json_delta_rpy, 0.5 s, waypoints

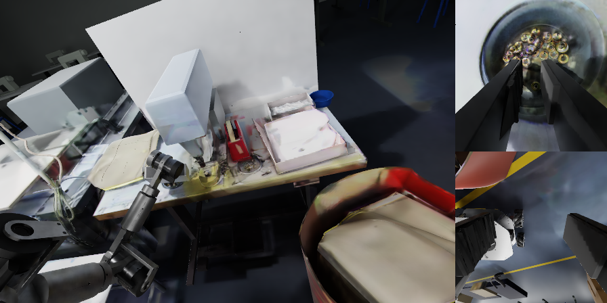R 501 -442 17, -21 2 -98, 0 -100 -2, 72. L 700 644 1, 32 46 -83, 50 -82 -26, 18. Base. Head 30 44. Camera 329 20 590, 61 50 -62, 42 -86 -28

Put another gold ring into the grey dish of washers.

{"right": {"position": {"x": -0.2, "y": -0.2, "z": 0.0}}, "left": {"position": {"x": 10.3, "y": 8.8, "z": 0.0}, "rotation": {"roll": 0.0, "pitch": -0.2, "yaw": 0.2}, "grip": 0.22}, "head": {"pan": -0.1, "tilt": -0.1}}
